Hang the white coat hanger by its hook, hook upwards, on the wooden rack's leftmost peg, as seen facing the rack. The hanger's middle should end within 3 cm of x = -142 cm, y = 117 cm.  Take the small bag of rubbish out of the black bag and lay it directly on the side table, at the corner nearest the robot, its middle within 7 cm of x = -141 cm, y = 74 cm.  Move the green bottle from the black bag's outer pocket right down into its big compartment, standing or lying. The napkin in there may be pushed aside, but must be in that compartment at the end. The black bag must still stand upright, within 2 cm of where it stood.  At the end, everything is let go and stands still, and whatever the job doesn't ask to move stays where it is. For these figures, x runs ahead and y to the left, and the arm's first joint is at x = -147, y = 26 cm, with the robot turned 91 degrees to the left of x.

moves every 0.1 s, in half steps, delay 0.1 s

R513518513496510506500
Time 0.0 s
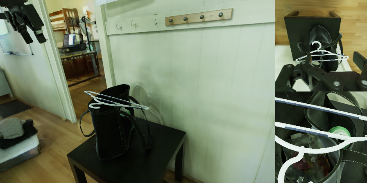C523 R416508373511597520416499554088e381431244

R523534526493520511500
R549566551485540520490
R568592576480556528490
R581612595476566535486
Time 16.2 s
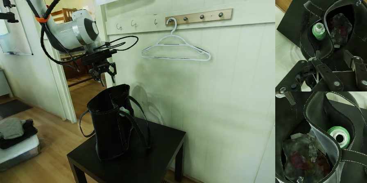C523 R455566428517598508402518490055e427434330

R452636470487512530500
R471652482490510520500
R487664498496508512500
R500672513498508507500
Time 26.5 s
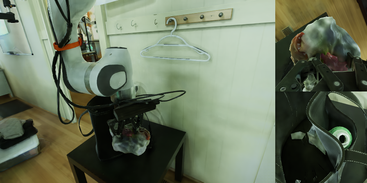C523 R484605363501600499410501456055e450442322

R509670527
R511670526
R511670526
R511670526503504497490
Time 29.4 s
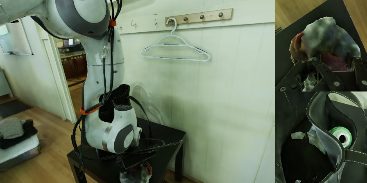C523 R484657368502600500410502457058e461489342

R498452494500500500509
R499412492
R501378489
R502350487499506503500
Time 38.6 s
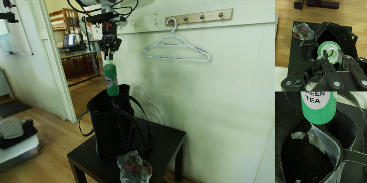C523 R460532428490594467409505541027e431444339

R419520428503426503490
R443568437503446503490
R463610447503462503490
R482646458501476504490
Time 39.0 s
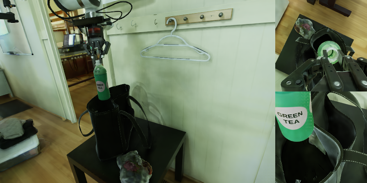C523 R449537423501594467401505511027e426437334

R489664466501484504490
R494672477499488504490
R495674485499492504490
R495674491501494504490
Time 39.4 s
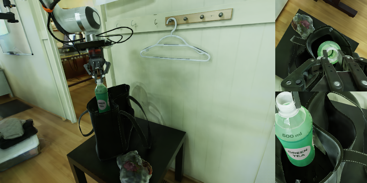C523 R448562419503594467400505504027e428441337

R492672496
R491670499
R492670501
R492658503
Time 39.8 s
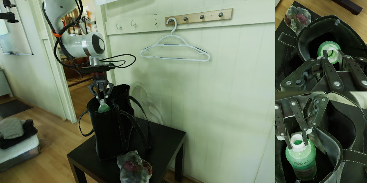C523 R448589417503594467400504502027e432452346

R496648508
R498614513
R499586515
R499552517
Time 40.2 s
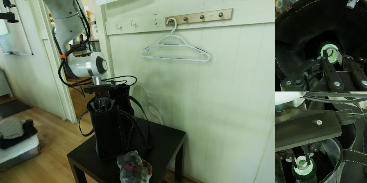C523 R447611416503594467400504502027e434465353

R501530515
R500510513
R501500510
R501496508
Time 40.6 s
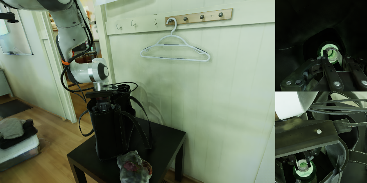C523 R447617417503594467400504502027e434471355

R500496506
R499496504
R499496504
R499496503
R499496503
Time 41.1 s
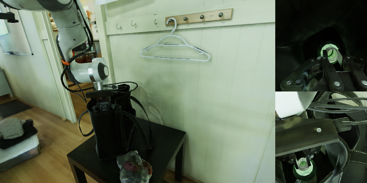C523 R447617418503595467400504502027e434471355

hold
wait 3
R499496498499500503519
R499496498499500503519
R499482498499500503519
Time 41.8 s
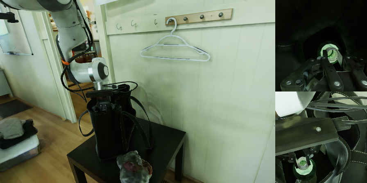C523 R447617418503595468400504502031e434471355

R499468498499500503511
R499436496
R496408493
R494368487
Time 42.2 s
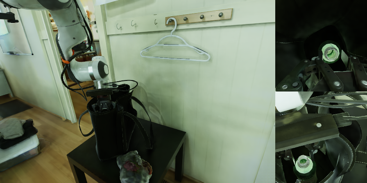C523 R448614420504595469400505502046e433469355

R489340480
R484320472495500504500
R482312464496500506500
R477312455496500506520
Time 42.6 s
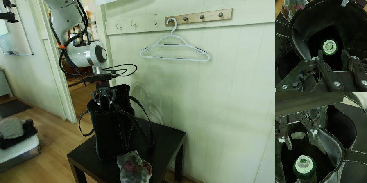C523 R449594423505595469400506502046e431458350

R476316449496500506520
R475324445496500506533
R475330445496500506523
R476366449496500506520
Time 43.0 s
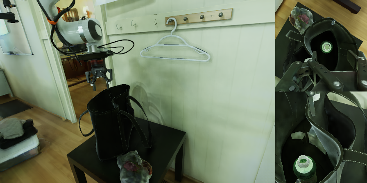C523 R448568421504595469400505502073e427443340

R478398455496498506510
R482444460496498506500
R485476467496498506500
R488494470496500506500
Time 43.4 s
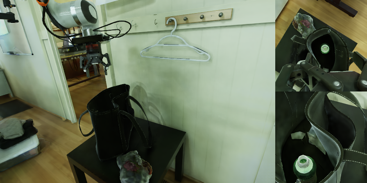C523 R446552419505595469400505502088e424436333

R489500474496500506500
R490498476496500506500
R489496479
R490494482
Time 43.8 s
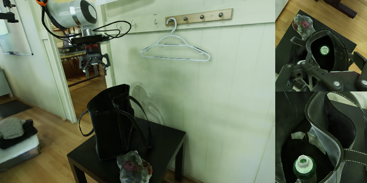C523 R446553417504595468400505502088e424435333

R494492487
R497492492
R499494496
hold
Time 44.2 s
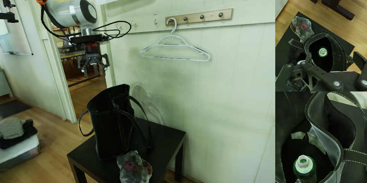C523 R445552415502594467400503502088e424435332

hold
hold
hold
hold
